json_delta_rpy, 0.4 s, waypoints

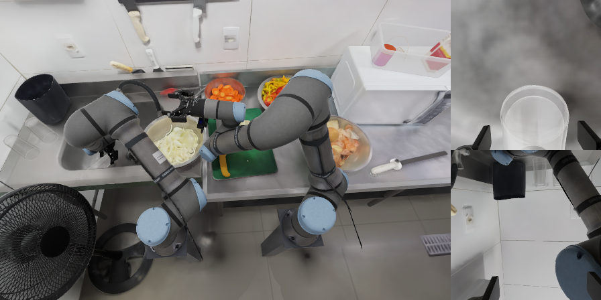R 451 250 317, 22 98 -1, -98 22 0, 88. L 486 721 -178, -46 34 -82, -60 -80 0, 88. Camera -169 39 978, 51 -2 -86, -6 -100 -1

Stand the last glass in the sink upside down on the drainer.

{"right": {"position": {"x": 0.0, "y": 0.0, "z": 0.1}}, "left": {"position": {"x": -2.7, "y": 1.4, "z": -2.9}, "rotation": {"roll": 0.0, "pitch": 0.1, "yaw": 0.0}}}
